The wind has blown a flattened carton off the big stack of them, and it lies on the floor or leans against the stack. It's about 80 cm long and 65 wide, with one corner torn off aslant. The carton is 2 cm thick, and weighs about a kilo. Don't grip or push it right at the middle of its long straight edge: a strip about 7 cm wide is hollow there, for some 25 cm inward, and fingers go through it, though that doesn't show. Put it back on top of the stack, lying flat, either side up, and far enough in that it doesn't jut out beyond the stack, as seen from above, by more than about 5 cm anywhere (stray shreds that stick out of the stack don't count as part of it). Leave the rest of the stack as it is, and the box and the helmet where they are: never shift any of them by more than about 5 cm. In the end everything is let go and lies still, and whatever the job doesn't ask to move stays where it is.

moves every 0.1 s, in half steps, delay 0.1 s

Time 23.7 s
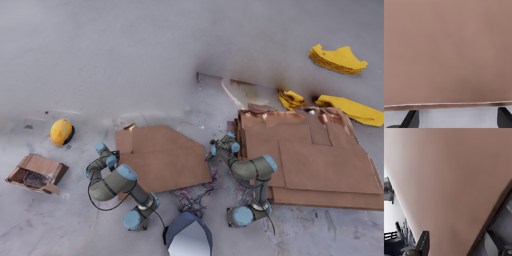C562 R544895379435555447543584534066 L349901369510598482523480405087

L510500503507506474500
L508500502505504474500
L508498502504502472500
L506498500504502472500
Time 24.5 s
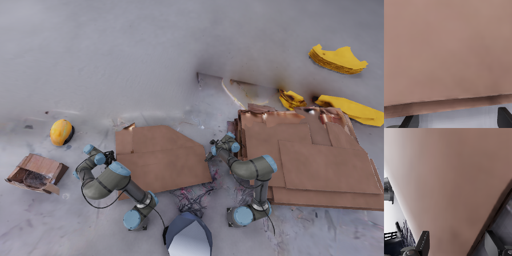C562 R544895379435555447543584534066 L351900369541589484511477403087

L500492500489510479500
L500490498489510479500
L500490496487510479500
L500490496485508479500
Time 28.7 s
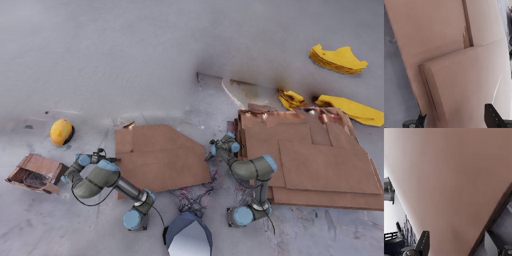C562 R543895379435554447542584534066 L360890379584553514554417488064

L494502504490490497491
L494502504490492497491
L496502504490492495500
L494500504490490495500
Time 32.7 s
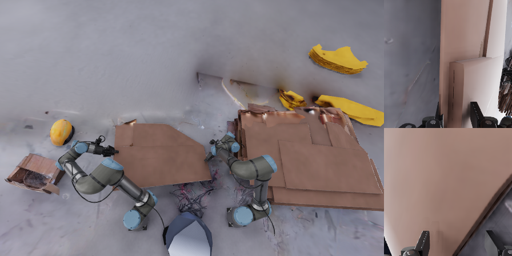C562 R543895379435554447542584534066 L359872390582557502554421529032

hold
hold
R499500512
R495500522
R495500524
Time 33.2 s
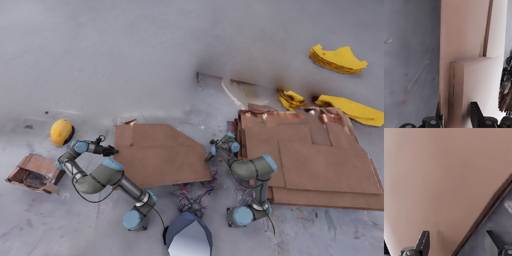C562 R543895380435554447542584534066 L359872390582557502554421529032

R497502524
R497502526 L500500500
R498502528 L502500500
R497500524
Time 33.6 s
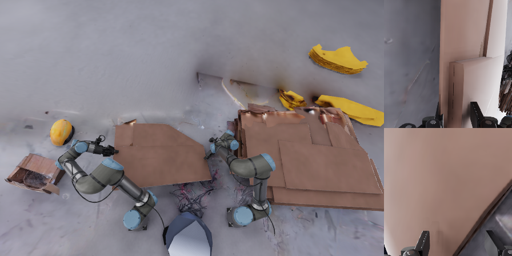C562 R542895385435554447542584534066 L359872390582557502554421529033

R499500516
R499500514 L506498500
R499500516 L508498502
R497500518 L508498502
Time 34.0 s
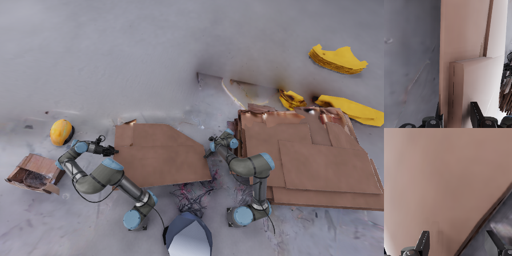C562 R541895388435554447542584534066 L359872390582557502554421529033

R497500518 L506498502
R499502514 L506498502
R499502514 L506500502
R501500510 L504500502
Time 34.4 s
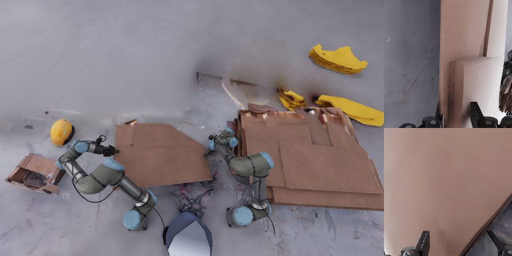C562 R541895390435554447542584534066 L360872390582557502554421529033

R500500508 L506500502
R500500506 L508498502
R500500504 L510498501
R500500504 L510498501
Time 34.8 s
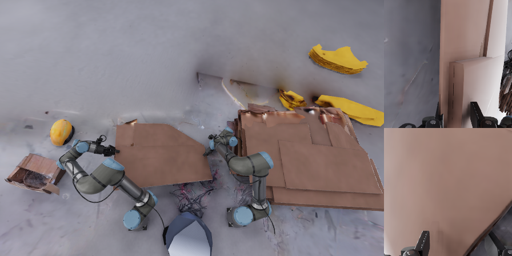C562 R541895392435554447542584534066 L361872390582557502554421529033

L508500502
L508500502
L508498502
L508498504
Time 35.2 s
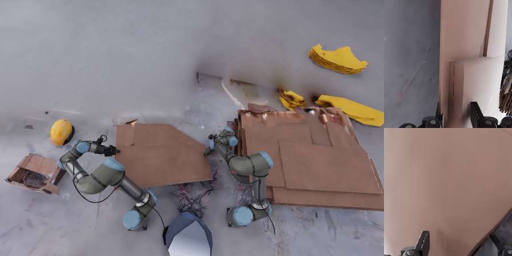C562 R541895392435555447542584534066 L362872390582557502554421529033

L508498504
L510500501
L510500501
R496498502 L510500501
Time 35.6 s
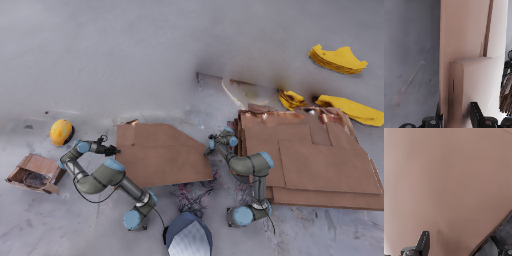C562 R541896392435555447543584534066 L362872390582558502555421529033

R496496502 L510498503
R496496502 L512498501
R496496502 L514498501
R494496502 L514500501
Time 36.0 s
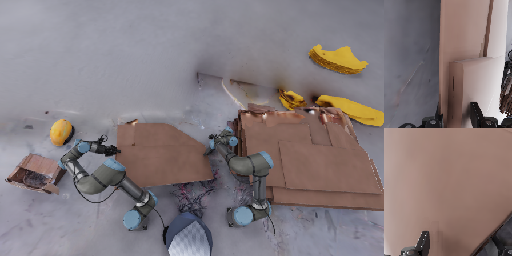C562 R542896392435555447543584534066 L363872390582558502555422529033

R500500500 L500500500
R500500500 L500500500
L484498499
L486500499
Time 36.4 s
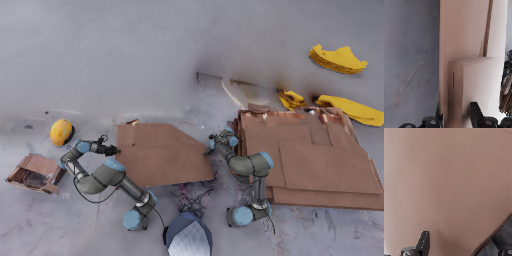C562 R542896392435555447542584534066 L363872390582557502555421529032

L492502498
hold
hold
R498498494 L502492500498498502490
R497496486 L504482498496498504490
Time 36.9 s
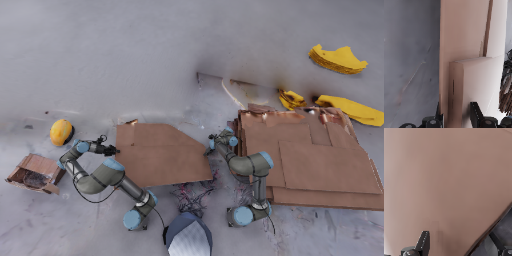C562 R541895392435554447542584534066 L362872390582557502554421529032

R499496486 L504480498
R499496488 L504480500496500502490
R499496488 L504480502
R499496486 L504476502496500502490
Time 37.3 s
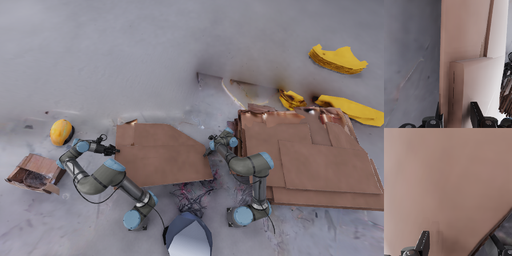C562 R541895390435554447542584534066 L362869390581559501556423532033

R499496488 L504478502496500504490
R499496488 L504480502
R500496492 L504488500
R500498496500500500512 L504490500
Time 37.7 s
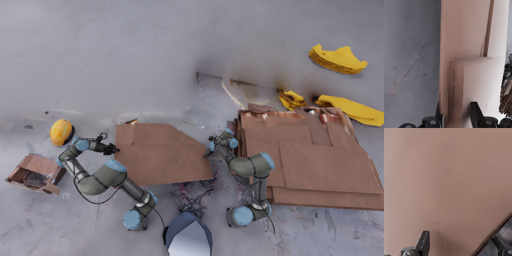C562 R541895388435554447542584534066 L363865390580560500557425533033

R500498500500500500512 L506488502498500502490
R500498500500500500512 L506486502
L506486502
L504488500498500500490
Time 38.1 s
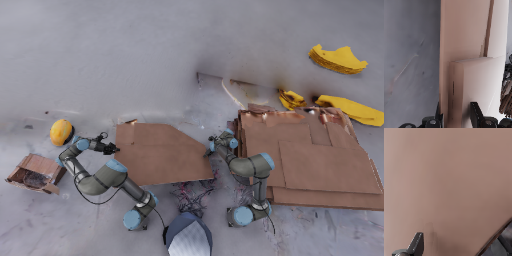C562 R541894387435554447542584534078 L363864390579561500558426534033

L504488502
L504490502
L504492502500498502490
L504492500
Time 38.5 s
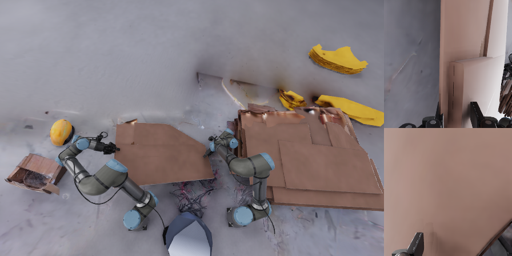C562 R541894387435554447542584534078 L364862390579561499558426535032

L506496502
L506498502
L508498502
L508498502
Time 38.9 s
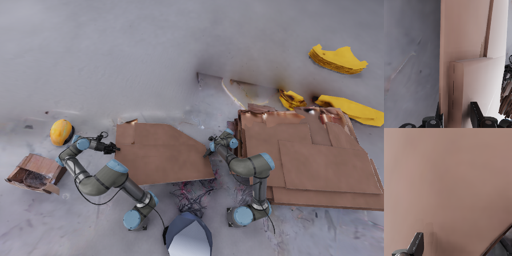C562 R541894387435554447542584534078 L365862391579562500558427535032

L508498502
L508498502
L506498502
L508498502
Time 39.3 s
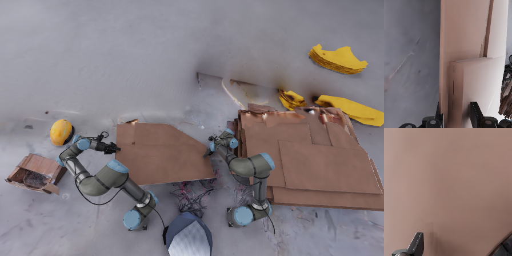C562 R541894387435554447542584534078 L366862391579562500558427535032

L508498502
L508498502
L508500502
L508500502
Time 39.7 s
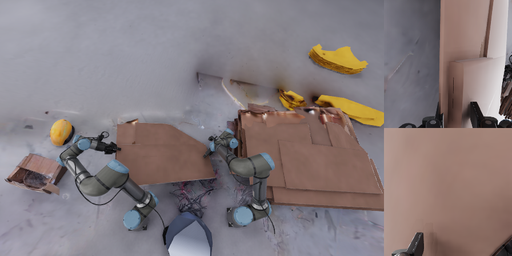C562 R541894387435555447542584534078 L366862391578562500558427535032

L506498502
L506498502
L506498502
L506498502
L506498502
L506498502
L506498502
L506498502
L506498502
L506498502
L506498502
L506498502
R498488502500502500500 L504500502502502498490
R500476506498504500500 L502500504504502496490
R500466508 L500502506508502494490
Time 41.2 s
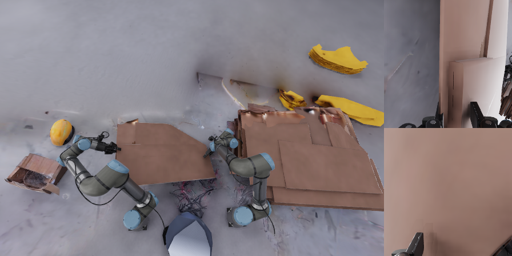C562 R541893388435555447543584534078 L366862391578562500558426534032

R503466510498506500500 L498502506508502494490
R502466508 L496502504508502496490
R502478506 L498502502506502496490
R502478506500504500494 L498500504506500496490
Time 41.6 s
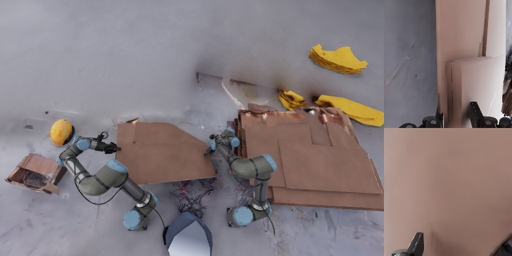C562 R542888389434554448544584532078 L366862392580559502556423530032

R502476508500506502494 L500500506506500496490
R503466510500506502494 L500498508506502496490
R500466508498506502500 L501498510506502496490
R500466508 L503496510506502496490
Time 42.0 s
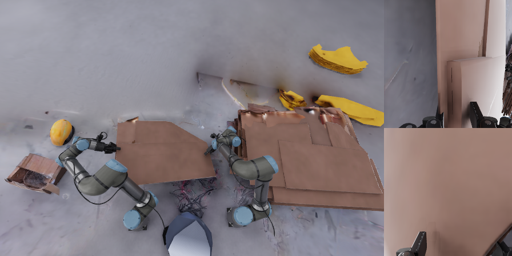C562 R542883390432554450545584530072 L365862393582558503555421527032

R502466508500506500500 L502496508508502496490
R501466510 L502496508508502496490
R500474508500504500500 L500498506506502496490
R500476508498504502495 L500496508504500496490
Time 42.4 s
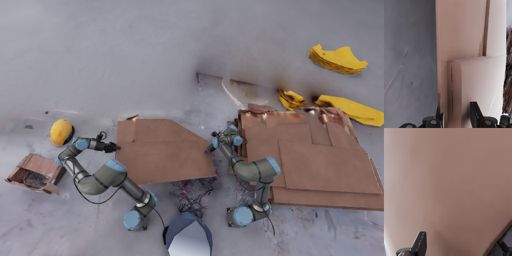C562 R543877391431554452546584529072 L365861394583555505553418523032

R502472508498506502495 L502494508504500496490
R503466510500506502495 L503492512506500496490
R501466510 L505492512506502496490
R501466510500506500500 L503492512506502496490
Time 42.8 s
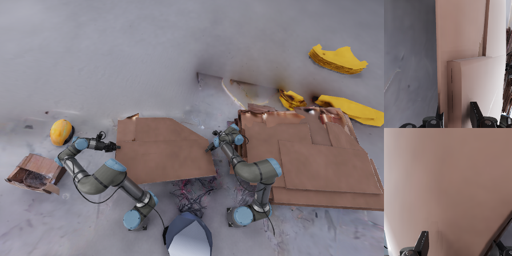C562 R543873393429553454546585527067 L365860395584553506551417520032

R503466510 L505490510506502496490
R503466510500506502500 L505490512506502496490
R502478506 L504494508
R502476508500504502495 L505492510504502498490
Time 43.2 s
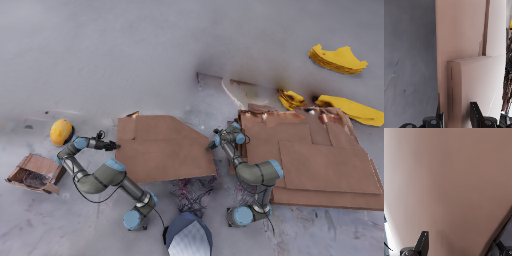C562 R544867394428553456547585525067 L366859397586551507550415516032

R502474508500506500495 L505488512
R505466512500508500495 L507484516506502498490
R503466512500508502500 L509484516
R505468512500506502500 L509484516506502496490
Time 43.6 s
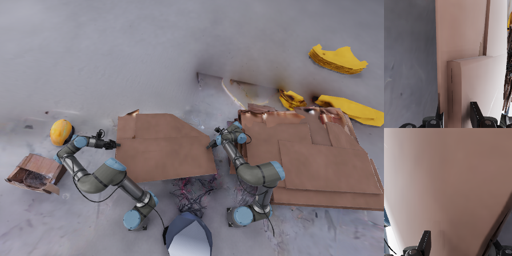C562 R545862396426553458548585523063 L366856399586551507549414514032

R505468512502506502500 L507484516
R505468510502506500500 L507484516506502496490
R502478508 L507490510
R504478508500506500494 L509488512
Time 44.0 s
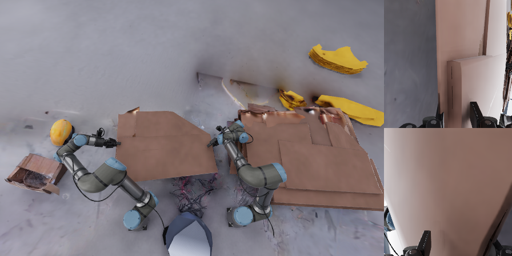C562 R546857398424553461548585522063 L367854401587549508548413511032

R509476510500508502494 L511486513502502498490
R511470511500510502494 L515480519
R511470511500510502500 L515482519504502498490
R511470511500510502500 L517482519
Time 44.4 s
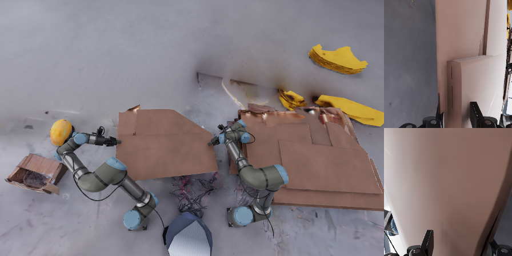C562 R547853399422553465549585520057 L369851404587548508547412509032

R511470511502510502500 L515480519504502498490
R511472511500510502500 L515480519504502498490
R506480508500508500500 L511486515
R510480507500508500495 L515486513
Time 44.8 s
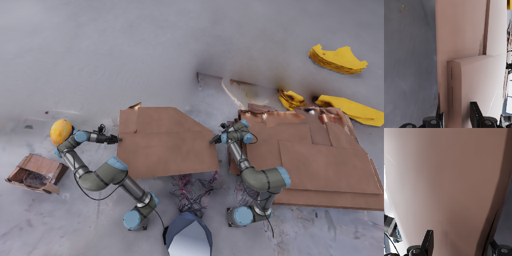C562 R550848401420552470549585517057 L371847407588547508546412507032

R514478507502510500495 L517484515502502498490
R518474507500512502495 L523478517
R516474507500512502500 L523476519
R516474507500510502500 L523480517502502498490
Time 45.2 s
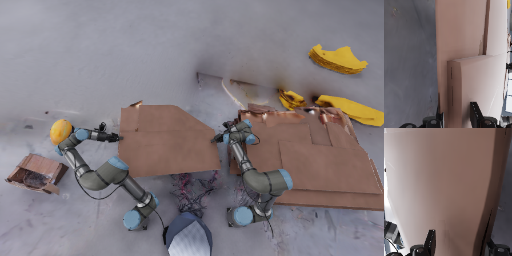C562 R552844403418552475550585514052 L374845409588546507546411505032

R518474507502512502500 L523476519
R516474507500512502500 L523478515
R510484503500508502500 L515488509
R504494502 L506494506
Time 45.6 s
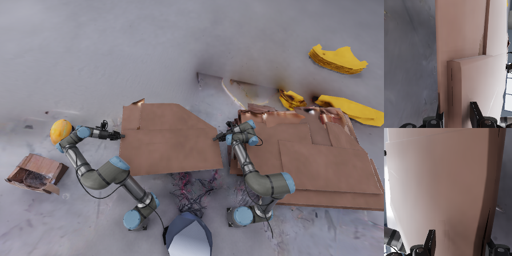C562 R556839404416552481551586511052 L378841412589545507545411504032

L502496502
L502496502
L502496502
L502496502
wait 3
R508496500500502500500 L512494501
R520490501500506500500 L524490505502502500490
R528486500500510500500 L532486504
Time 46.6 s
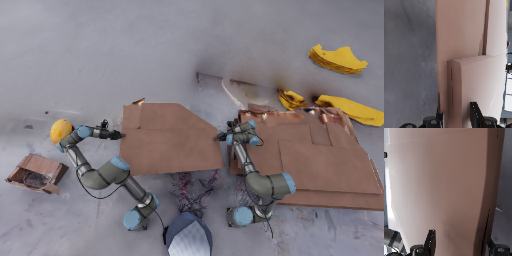C562 R557838404416551483550586510052 L379840413589545507545411504032

R528486500500510500500 L532488504
R526486501500510500500 L530488502
R522488503500508500500 L526490505
R524488501500508502500 L526490505
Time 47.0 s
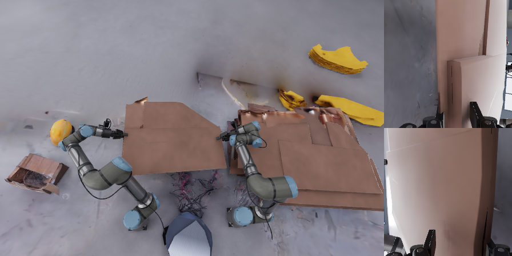C562 R562836404415551488551586507052 L385838413589545507545411503032

R526488501500508502500 L528490504
R530488500500508502500 L532488504500502500490
R528488502500508500500 L530488504
R528488500500508500500 L530488504
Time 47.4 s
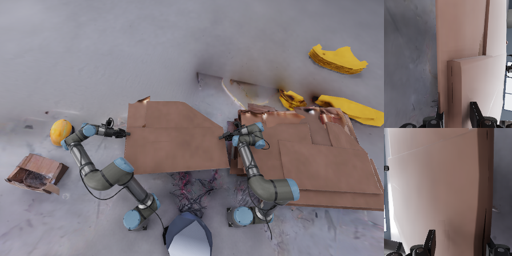C562 R568834405414551493551586504052 L390836415589545506545411503031

R528486500500510500500 L530488502
R530488500500510500500 L532488504
R530488500500510502500 L532488504
R518492499 L520492503
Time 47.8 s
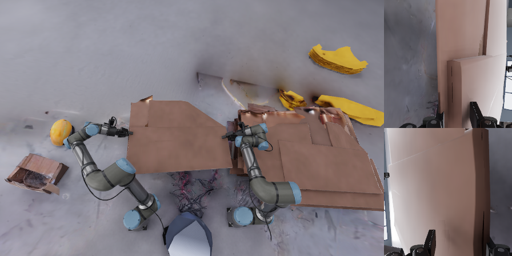C562 R572832405414551497551586501052 L395834415589545506545411503031

R518492499500506500500 L520494503500502500490
R522492501500506500500 L524494503
R532492500500508500500 L532492504
R532492500500508500500 L532492502
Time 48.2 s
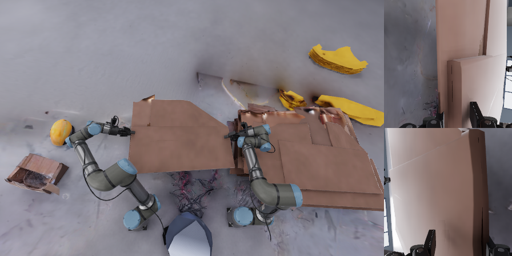C562 R577830405414550501550586499052 L400832416589545505545411503032

R532492500500508500500 L532494502
R532492500500508500500 L532494502
R532494500500508500500 L532494504
R528492500500506500500 L528492504500502500490
